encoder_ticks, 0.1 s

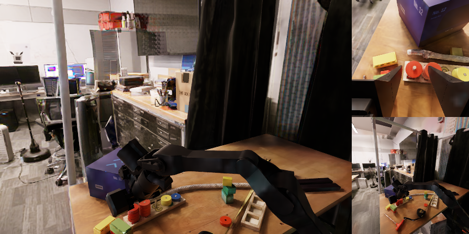R joints 20 132 122 -43 15 18, 567 165 82, 64 -3 -77, -5 -100 0, 46. Camera 51 462 506, 71 -65 -27, -68 -73 -2
2281,3544,3437,1559,2214,2255,46

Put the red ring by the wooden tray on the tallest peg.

2286,3521,3408,1561,2217,2261,47
